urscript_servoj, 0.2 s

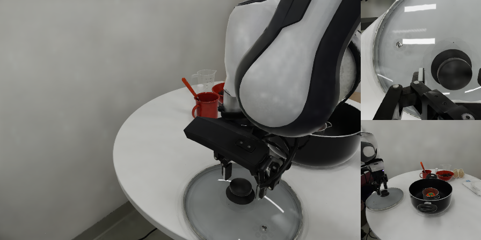R joints 23 18 -4 -146 -1 164 91, 425 149 58, 1 0 -100, 94 34 1, 70. Camera 141 382 418, 82 -31 -49, -39 -92 -7
servoj([0.4013, 0.3177, -0.0673, -2.5529, -0.0195, 2.8689, 1.5800])
rq_move(44)

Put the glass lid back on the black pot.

servoj([0.3960, 0.3357, -0.0611, -2.5365, -0.0124, 2.8668, 1.5751])
rq_move(46)
